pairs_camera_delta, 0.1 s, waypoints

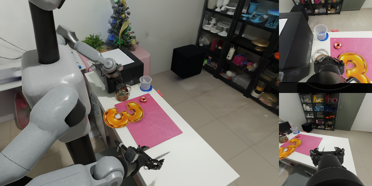R 77 281 816, 57 7 82, 72 43 -54, 89. L -91 -14 1348, 39 56 73, 47 56 -68, 7. Camera 926, 0 -77 -64

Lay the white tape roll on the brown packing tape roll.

L: position x=-17 y=+12 z=-6 rotation rx=+0.1 ry=-0.4 rz=+0.9 grip=-7
